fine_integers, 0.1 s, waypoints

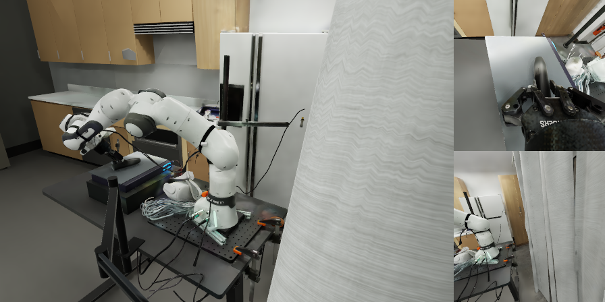R -615 -25 168, 37 56 -74, 93 -26 27, 40. Camera 557 -842 750, -50 78 -37, 84 54 0
-61489,-2479,16782,-21035,-17726,-10186,3982

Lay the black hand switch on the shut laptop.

-61459,-2521,16109,-20990,-17881,-10252,0
